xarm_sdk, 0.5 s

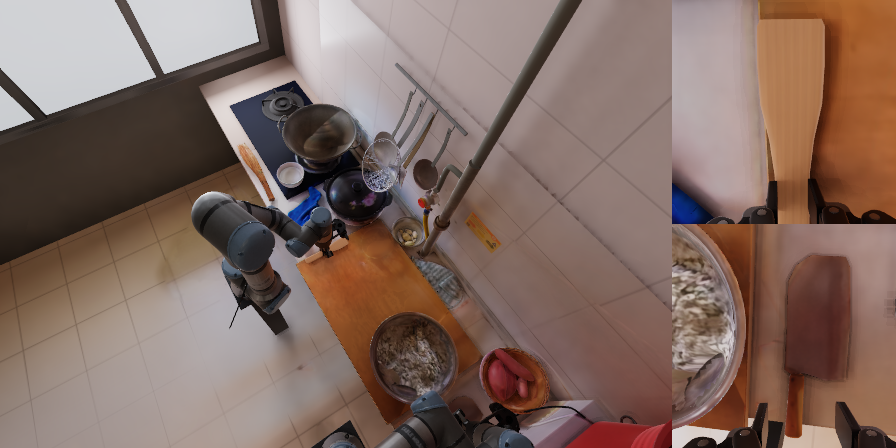R 340 -455 239, -1 10 -99, 5 -99 -10, 50. L 325 321 43, 0 0 -100, -3 -100 0, 24. Camera 58 -215 1419, 25 40 -88, 85 -52 0
right.set_servo_cartesian([340.1, -455.2, 238.6, -174.1, 0.3, 3.0])
right.set_gripper_position(481)
left.set_servo_cartesian([325.2, 321.2, 43.1, -179.9, 0.3, -1.9])
left.set_gripper_position(233)

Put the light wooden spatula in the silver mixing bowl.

right.set_servo_cartesian([340.3, -455.3, 238.7, -174.1, 0.3, 2.9])
left.set_servo_cartesian([340.4, 283.7, 95.8, -180.0, 0.3, 0.4])
left.set_gripper_position(0)
